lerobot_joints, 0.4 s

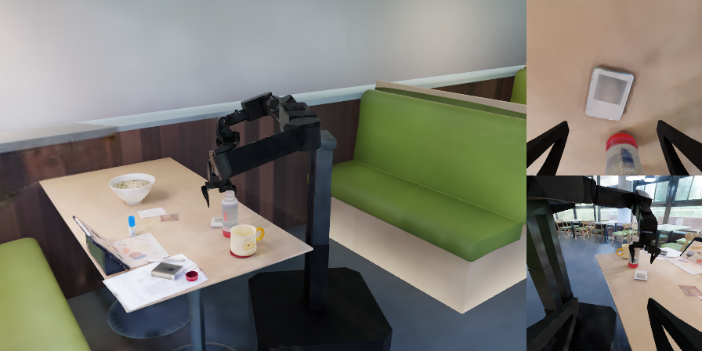R joints -51 80 68 -94 -7 74 -75, 374 -318 228, -16 99 -2, 99 16 0, 70. L joints 84 -35 -110 114 78 1 -68, 444 101 92, -2 -5 -100, -99 -17 3, 90. Torso joints 100. Base. Camera 474 1933 879, -11 -93 -34, -99 11 0
{"right_j1.pos": -51.2, "right_j2.pos": 80.1, "right_j3.pos": 68.3, "right_j4.pos": -93.7, "right_j5.pos": -6.8, "right_j6.pos": 73.6, "right_j7.pos": -75.0, "right_grip.pos": 70, "left_j1.pos": 83.9, "left_j2.pos": -34.9, "left_j3.pos": -110.0, "left_j4.pos": 114.0, "left_j5.pos": 77.7, "left_j6.pos": 1.4, "left_j7.pos": -68.0, "left_grip.pos": 90, "t1.pos": 100.0, "forward.pos": 0.0, "left.pos": 0.0, "turn_left.pos": 0.0}

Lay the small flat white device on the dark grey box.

{"right_j1.pos": -51.2, "right_j2.pos": 80.1, "right_j3.pos": 68.3, "right_j4.pos": -93.7, "right_j5.pos": -6.8, "right_j6.pos": 73.6, "right_j7.pos": -75.0, "right_grip.pos": 72, "left_j1.pos": 83.9, "left_j2.pos": -33.7, "left_j3.pos": -111.9, "left_j4.pos": 112.2, "left_j5.pos": 74.0, "left_j6.pos": -5.7, "left_j7.pos": -66.5, "left_grip.pos": 92, "t1.pos": 100.0, "forward.pos": 0.0, "left.pos": 0.0, "turn_left.pos": 0.0}
